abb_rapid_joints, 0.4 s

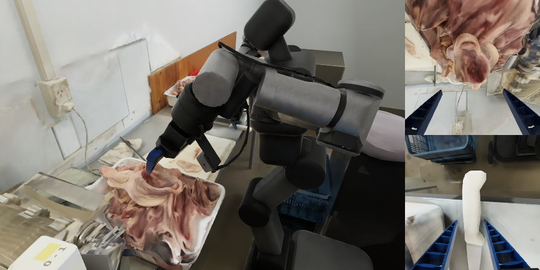R joints -91 -72 105 -137 104 -77 -1, 216 -262 20, -7 -28 -96, 0 96 -28, 44. L joints 82 62 100 -120 -58 -73 104, 208 487 301, 50 -2 -87, 5 100 0, 100. Camera -89 910 677, 34 -78 -52, -92 -40 0
T_ROB_R: MoveAbsJ [-91.3,-72.3,104.7,-137.0,104.1,-77.3,-0.7], vmax, fine, tool0;
T_ROB_R: g_MoveTo 43.5;
T_ROB_L: MoveAbsJ [81.5,61.9,99.6,-120.5,-58.0,-73.4,104.4], vmax, fine, tool0;
T_ROB_L: g_MoveTo 99.9;

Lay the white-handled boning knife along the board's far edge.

T_ROB_R: MoveAbsJ [-90.6,-72.5,104.6,-137.0,105.0,-77.2,-0.4], vmax, fine, tool0;
T_ROB_R: g_MoveTo 0.0;
T_ROB_L: g_MoveTo 101.0;
